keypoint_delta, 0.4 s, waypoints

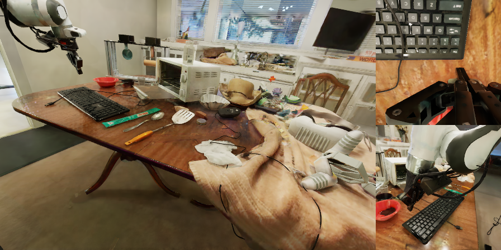R -569 184 890, 4 98 21, -79 -9 61, 0. Camera 294, 4 45 89, 100 -9 0

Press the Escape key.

R496516523507500497501500503
